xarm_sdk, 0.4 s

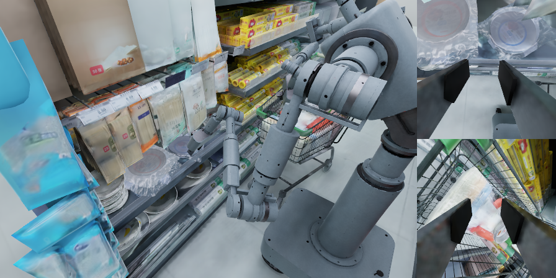R 368 -334 182, 31 -45 -84, 48 -69 54, 46. L 499 317 152, 50 1 -87, 1 -100 0, 46. Camera -89 891 850, 52 -60 -61, -76 -65 0
right.set_servo_cartesian([368.0, -334.0, 182.3, 147.0, 0.1, 34.9])
right.set_gripper_position(443)
left.set_servo_cartesian([498.5, 316.7, 152.0, -179.8, -29.8, 0.3])
left.set_gripper_position(447)

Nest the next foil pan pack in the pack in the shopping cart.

right.set_servo_cartesian([409.5, -211.0, 191.3, 147.1, -0.4, 55.7])
right.set_gripper_position(437)
left.set_servo_cartesian([499.9, 315.2, 153.1, -180.0, -30.3, 0.5])
left.set_gripper_position(435)
